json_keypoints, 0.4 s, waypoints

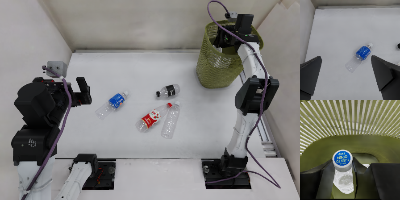R 614 -329 214, 83 15 -54, 15 -99 -5, 29. L 228 306 357, 96 1 -28, 1 -100 0, 89. Camera -110 41 852, 50 0 -87, -1 -100 0
{"right": {"points": [514.1, -347.3, 278.2, 609.8, -304.6, 214.8, 617.3, -353.1, 212.5]}, "left": {"points": [113.1, 305.2, 390.4, 228.8, 251.6, 356.9, 227.8, 360.8, 356.9]}}

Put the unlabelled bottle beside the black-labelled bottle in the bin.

{"right": {"points": [520.8, -341.2, 266.6, 615.1, -289.2, 203.8, 625.3, -355.6, 200.1]}, "left": {"points": [113.1, 305.2, 390.3, 228.8, 251.6, 356.8, 227.8, 360.8, 356.8]}}
